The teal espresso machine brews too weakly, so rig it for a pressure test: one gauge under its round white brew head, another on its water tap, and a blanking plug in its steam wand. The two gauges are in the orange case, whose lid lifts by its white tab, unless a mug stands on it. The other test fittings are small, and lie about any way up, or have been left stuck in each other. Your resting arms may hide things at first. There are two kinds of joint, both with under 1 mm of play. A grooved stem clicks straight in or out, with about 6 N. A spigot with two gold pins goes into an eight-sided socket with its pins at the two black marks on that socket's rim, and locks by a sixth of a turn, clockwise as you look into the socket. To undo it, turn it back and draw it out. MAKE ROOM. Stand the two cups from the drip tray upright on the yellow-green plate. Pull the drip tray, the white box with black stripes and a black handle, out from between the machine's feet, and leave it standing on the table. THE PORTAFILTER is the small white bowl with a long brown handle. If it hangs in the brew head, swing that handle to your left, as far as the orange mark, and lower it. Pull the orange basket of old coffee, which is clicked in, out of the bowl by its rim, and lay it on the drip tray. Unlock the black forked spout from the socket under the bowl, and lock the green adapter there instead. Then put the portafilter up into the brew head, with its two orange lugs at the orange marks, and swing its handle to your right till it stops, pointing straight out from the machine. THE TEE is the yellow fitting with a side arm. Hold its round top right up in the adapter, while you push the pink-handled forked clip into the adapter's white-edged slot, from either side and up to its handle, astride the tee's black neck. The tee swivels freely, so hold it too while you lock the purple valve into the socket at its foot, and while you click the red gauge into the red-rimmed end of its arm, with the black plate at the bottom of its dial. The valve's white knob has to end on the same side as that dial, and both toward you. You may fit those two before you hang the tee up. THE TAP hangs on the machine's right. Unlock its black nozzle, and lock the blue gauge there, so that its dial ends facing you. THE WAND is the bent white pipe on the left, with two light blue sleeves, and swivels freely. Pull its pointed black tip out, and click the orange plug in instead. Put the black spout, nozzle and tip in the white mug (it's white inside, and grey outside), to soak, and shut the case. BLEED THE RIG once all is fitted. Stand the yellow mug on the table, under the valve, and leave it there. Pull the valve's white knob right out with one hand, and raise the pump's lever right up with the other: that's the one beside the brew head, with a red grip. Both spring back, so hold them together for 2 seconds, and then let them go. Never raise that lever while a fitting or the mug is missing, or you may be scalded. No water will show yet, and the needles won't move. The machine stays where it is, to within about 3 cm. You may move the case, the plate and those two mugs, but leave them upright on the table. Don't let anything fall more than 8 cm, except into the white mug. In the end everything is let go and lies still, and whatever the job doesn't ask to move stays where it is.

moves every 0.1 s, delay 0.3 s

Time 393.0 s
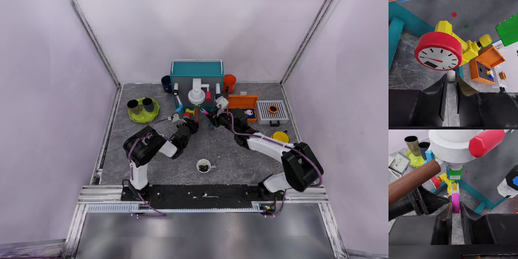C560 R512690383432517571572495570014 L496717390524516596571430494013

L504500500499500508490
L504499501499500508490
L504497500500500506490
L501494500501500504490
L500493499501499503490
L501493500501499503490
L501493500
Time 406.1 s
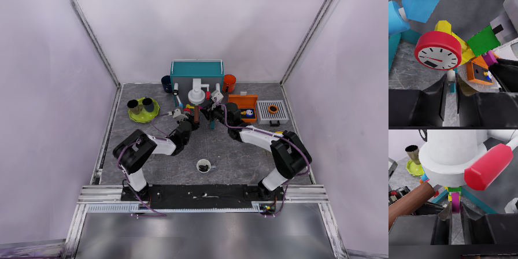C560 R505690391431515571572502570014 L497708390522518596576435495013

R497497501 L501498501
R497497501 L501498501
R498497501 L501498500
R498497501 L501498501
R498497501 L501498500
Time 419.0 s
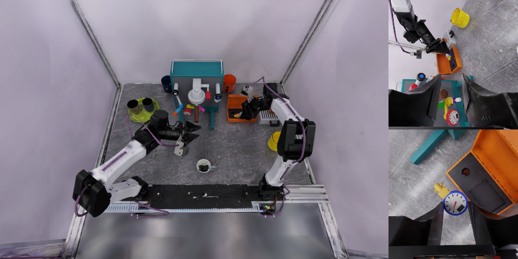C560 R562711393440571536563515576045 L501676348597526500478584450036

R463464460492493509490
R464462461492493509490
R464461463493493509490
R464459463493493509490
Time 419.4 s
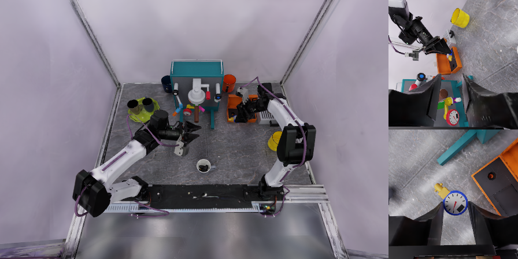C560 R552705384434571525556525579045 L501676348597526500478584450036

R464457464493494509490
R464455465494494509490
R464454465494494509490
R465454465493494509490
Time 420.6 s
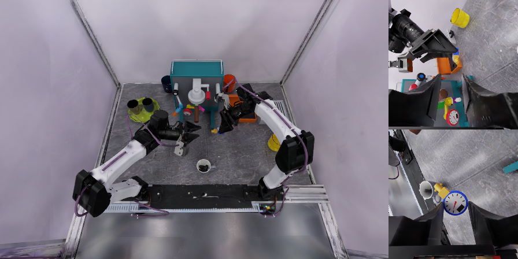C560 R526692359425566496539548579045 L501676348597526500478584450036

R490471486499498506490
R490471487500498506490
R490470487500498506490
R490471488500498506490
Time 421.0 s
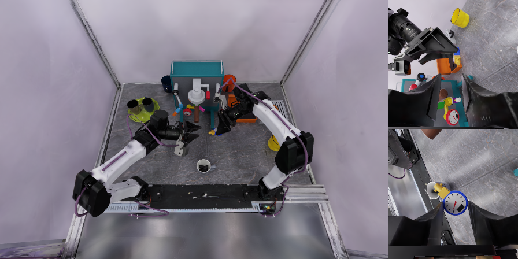C560 R523690356425565493537551578045 L501676348597526500478584450036

R492472489501499506490
R494473492501499506490
R496475493501499505490
R496475493502499505490
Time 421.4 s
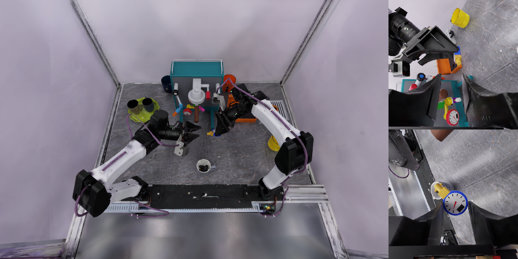C560 R521688354424565491535552577045 L501676348597526500478584450036

R496476493502499505490
R496477493502499505490
R497478494502499505490
R498483495502500504490
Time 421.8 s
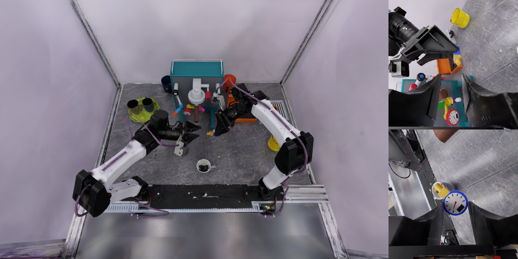C560 R520687354424564490535553577045 L501676348597526500478584450036

R499492497
hold
R500505501
R500505502
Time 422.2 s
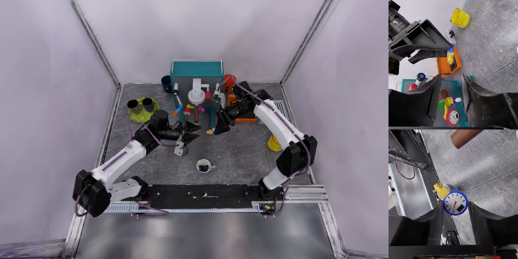C560 R520681353421561492532552579045 L501676348597526500478584450036

R500506502
R500505502
R500505502
R500505501
R500505501
R500505501
R500505501
R500505501
R500504501
R500502502
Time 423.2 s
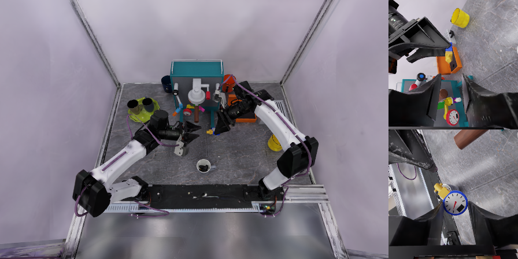C560 R519681352421561492532553579045 L501676348597526500478584450036

hold
hold
hold
hold
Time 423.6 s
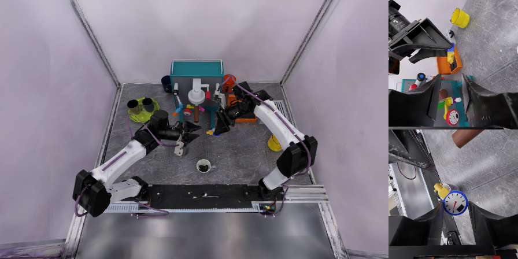C560 R519682352421561491532554578045 L501676348597526500478584450036

hold
L509501501
L517503501499499500500
L517504502
L518506503
L515505506499497501500
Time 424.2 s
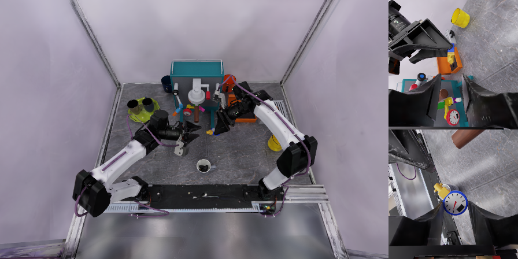C560 R519682352421561491532553578045 L501676348597525500478584450036

L515505505
L512504505
L511503506
L510501505
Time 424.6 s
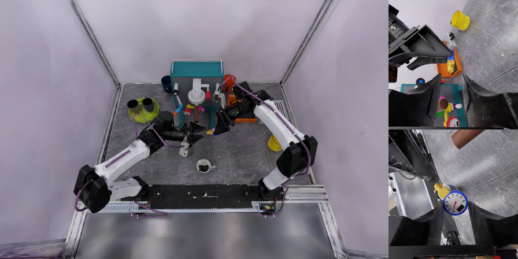C560 R519682352421561491532553578045 L506677347597526499478583450036

L512502505
L512501504
L511500505
L508499505
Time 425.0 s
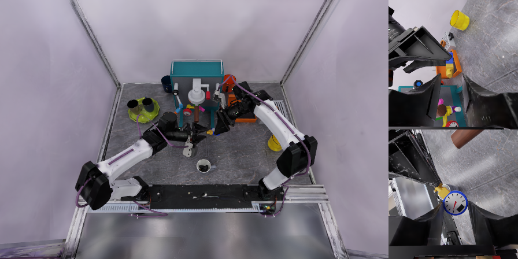C560 R519682353421561491533553578045 L509679347596526500477583449036

L505497505
L504496504
L504496504
L504497503
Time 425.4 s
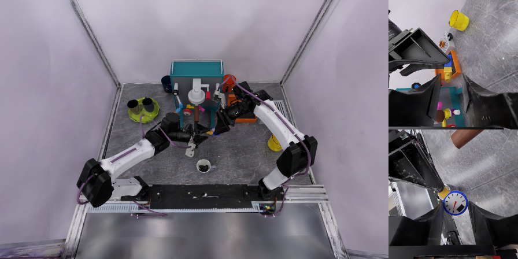C560 R519682353421561491533553578045 L511680347596527500477583449036

L503497503
L503496503
L502494502
L501494501
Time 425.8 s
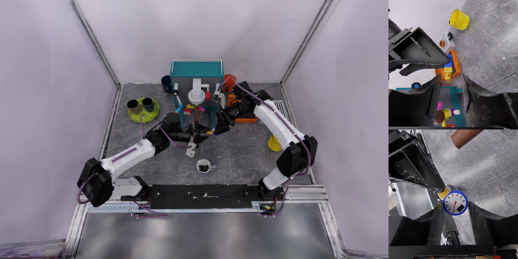C560 R519682353421561491533553578045 L511680348596527501477583449036

L500497500
hold
hold
hold
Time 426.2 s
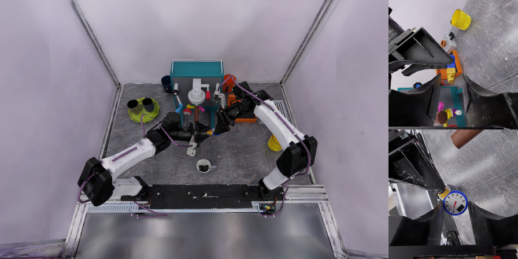C560 R519682353421561491533553578045 L512679348596526501478583449036

L501501500500500500464
L502501500500500500464
L502501500500500500476
L502500500500501500486
L502500500500501500486
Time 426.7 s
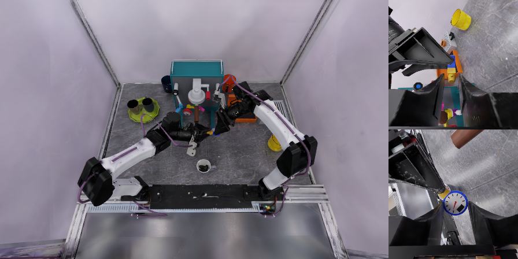C560 R519682353421561491533553578045 L512679348596526501478583449019

L502500500500501500486
hold
hold
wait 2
R499499499
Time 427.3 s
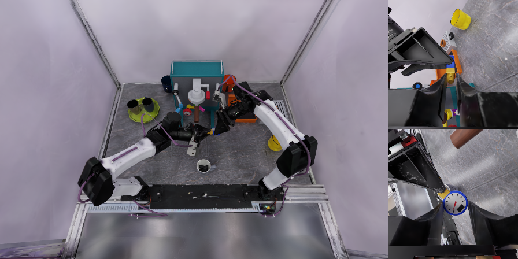C560 R520682353421561492533553578045 L512679348596527501478583449014

R499499499
R499499499500499500524
R499499499500499500524
R499499499499499501523
hold
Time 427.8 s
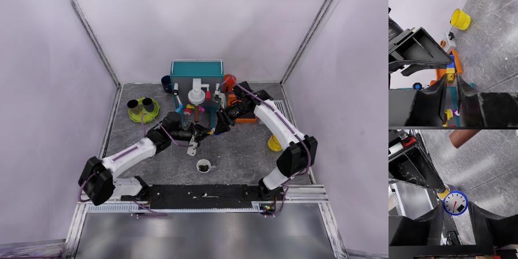C560 R520682353422561492533553578046 L512679348596527501478583449014

R500498499 L498498499
R500497499 L498498499
R500498499 L498498499
L498498499
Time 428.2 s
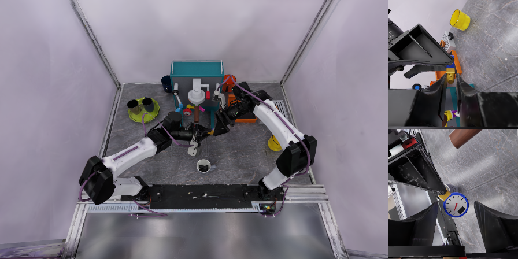C560 R519682353422562491533553578068 L513680348596527500477583449014

L498498499
L498499499
L499499499
hold
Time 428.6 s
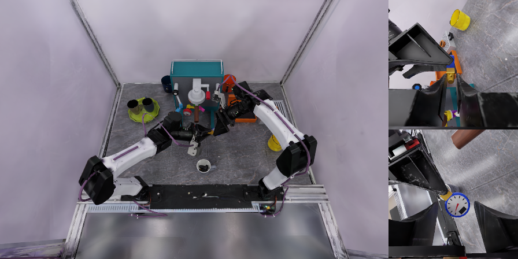C560 R519682352421561491532554578068 L513679348596527500477583449014

L500502499
L500502499
L500502499
L499502500
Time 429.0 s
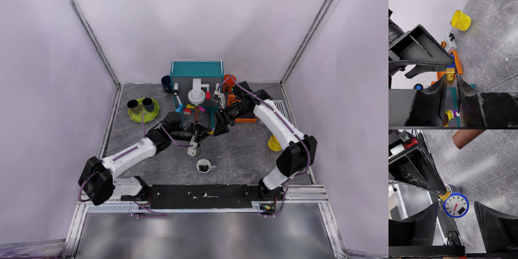C560 R519682352421561491532554578068 L513679348596526500478583449014

L499502500
L499502500
L500502499
L500502500
hold
L500502500
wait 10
R508492503
R516483506
R526475503504499499500 L500500501495497501490
R532470499507499499500 L501499502489494502490
R537473483513497497500 L502496504476488503490
R540474473519497496500 L504493507465482505490
R537475469526498495500 L506488510458477505490
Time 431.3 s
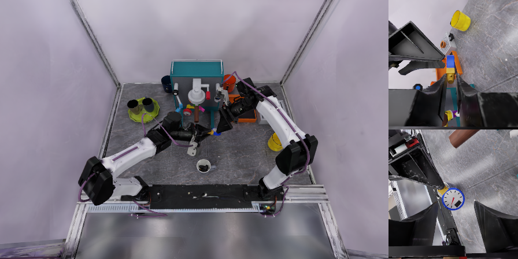C560 R524678355421561493533552579068 L513679348596526500478582448014

R533481469529500494500 L506489512454474506490
R524492477529503493500 L504495511451472507490
R517500489529505493500 L503497511450471507490
R509504501530509493500 L503497510450469506490
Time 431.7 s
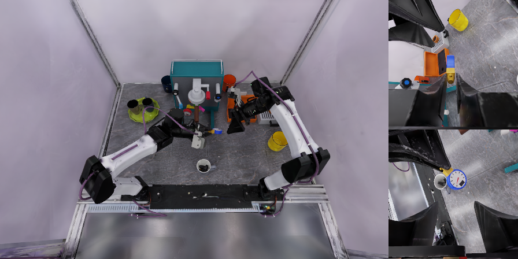C560 R534670349422562502532537587068 L514676349595529504484564425014

R503503509532511494500 L503496509450468505490
R497502513533513495500 L503495508451467503490
R495500518534517497500 L503494508452466502490
R494498523535521498500 L504494508453465501490
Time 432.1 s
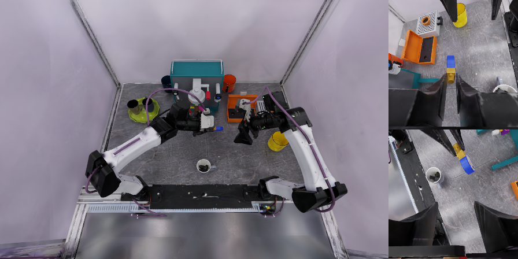C560 R539670340425563520535512593068 L516674352592538512503525403014

R493495527535524500500 L504492508454464501490
R494491530536528501500 L505491509455462500490
R496487533536532503500 L505490509457461499490
R498482534536535504500 L504490509458460498490
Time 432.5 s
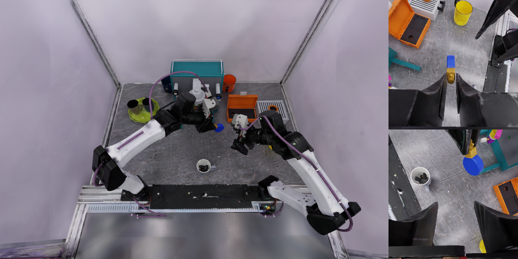C560 R536675337430559541539483591068 L518672354586546520531482407014

R501478534535539505500 L504490510459459497490
R504473533535543505500 L504490511461458496490
R506469530535545505500 L505490512462457496490
R507466526534548503500 L504490512463456495490
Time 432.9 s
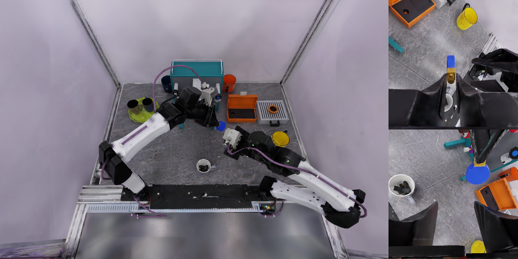C560 R532678339438545564547455576068 L520669356579555527557448436014

R509463521533550500500 L504489513465455494490
R513464515525541503500 L501493511475466496490
R519470509516530507500 L499496508485477498490
R523473504510520510500 L498498506493486500490
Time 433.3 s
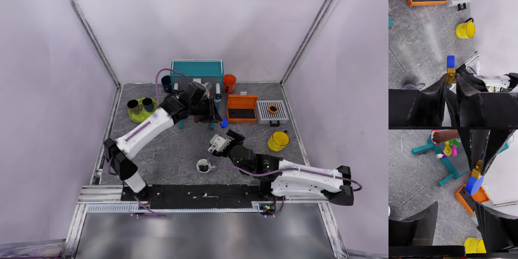C560 R527676344462525589560433544068 L522666358571563533570430483014

R521476501507514512500 L499498505497492501490
R515483500505511509500 L500497505500494501490
R511489499503509507500 L500496505501496501490
R509493499502507505500 L500496505502497501490
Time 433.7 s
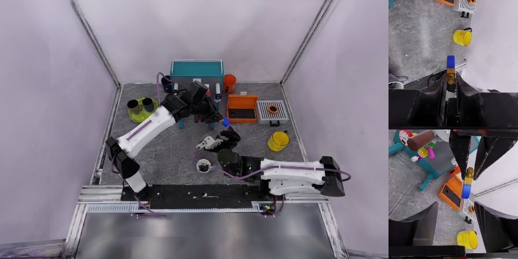C560 R528671348484510598565426518068 L522665359565567536568428511014

R506495499501504503500 L500497504
R503497499501502502500 L500499502
R501498499
hold
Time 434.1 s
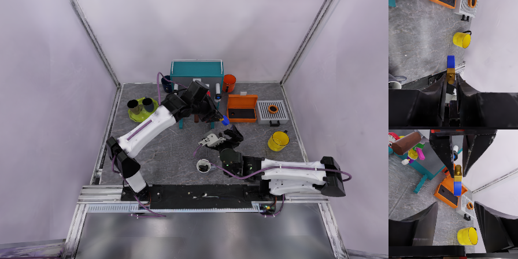C560 R530669348490507599569429512068 L523664360563567538568428513014

hold
hold
hold
hold
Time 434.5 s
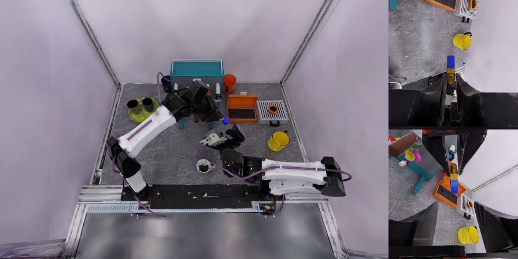C560 R531668347492506599571430510068 L522664360562567539569429513014

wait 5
R500504509496502499466
R501507517493504498466
R502508524491506498475
R501508526491507499500
R500509519493505499500
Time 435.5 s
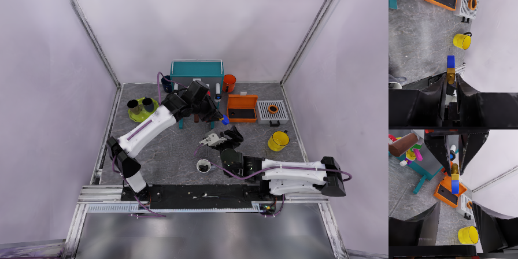C560 R530669348491507599570430511048 L522664360562567539569429513014

R499507516495503500500
R499504514497502501500
R500500514498502502500
R499498511
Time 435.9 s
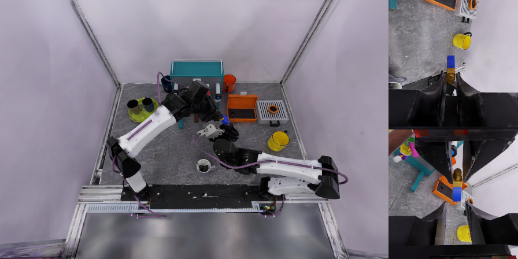C560 R531671354497514599569429512035 L522664360562567539569429513014

R498496511
R498496512
R498495514501501503500
R497494514501501503500
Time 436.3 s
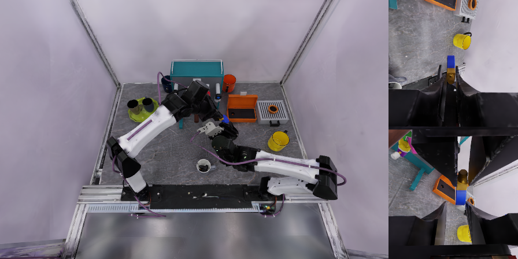C560 R531674357498517598568428514035 L522664360562567539569429513014

R497494511501501503500
R497494508
R498494506501501503500
R498493505502502503500
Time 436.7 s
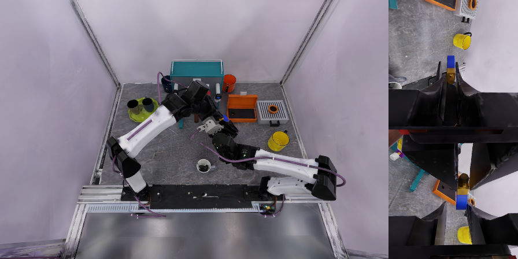C560 R532674359498518598568428515035 L522664360562567539569429513014

R499493505502502503500
R499493505502502503500
R500494505501502502500
R500494504
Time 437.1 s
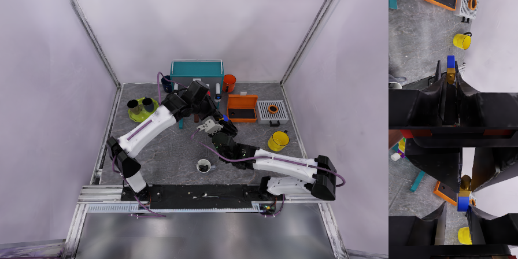C560 R531674360497518598568429515035 L522664360562568539569429513014

R500495502
hold
hold
hold
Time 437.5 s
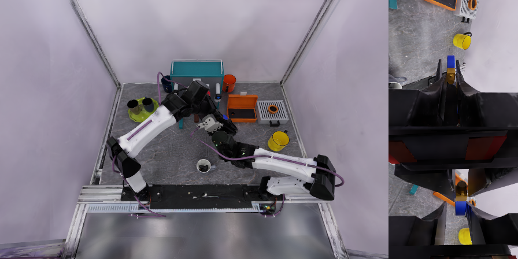C560 R531673361498517598570430514035 L522664360562567539569429513014

hold
R502500500500500500465
R503499500500500500465
R503499500500500500478
R501500499500499500486 L501498501
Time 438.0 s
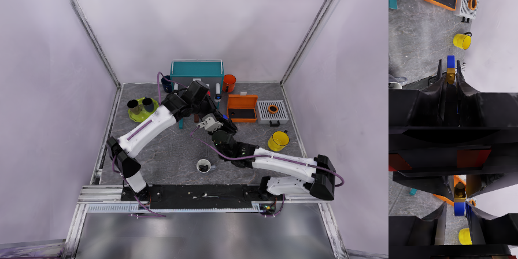C560 R531672361498517599570430513029 L522664360562568539569429513014

R501500499500499500486 L501498501
R501500499500499499486 L501498501
L501498501
L501498501
L501498501
L501498500
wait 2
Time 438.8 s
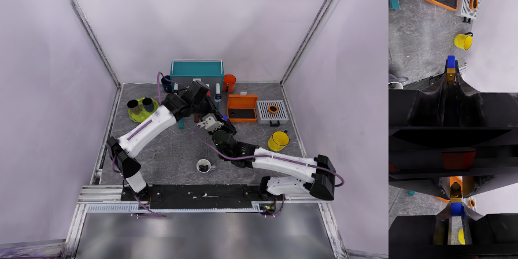C560 R531672361499517599570430512015 L522665360562568539570429513014

hold
R500502500
R500502500
R500502500 L499501500499500500518
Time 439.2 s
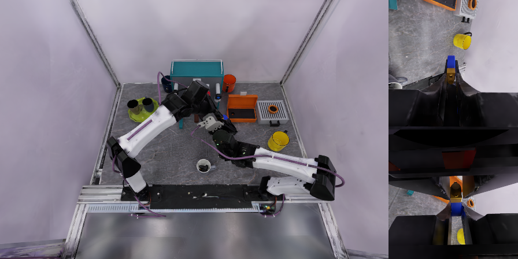C560 R532672361499516599570429512015 L523664360562567539569429513015

R500502499 L499501500499500500518
R500502500 L499501500500500500517
L499501498
L499502498
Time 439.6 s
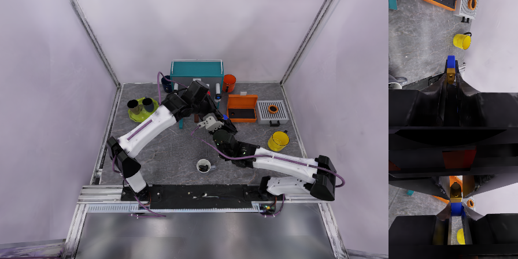C560 R532672361499516599569429513015 L523664360563567540569428513022

L498502498
L498502498
L498502498
L498502499
L498502499
L499501498
L499501498
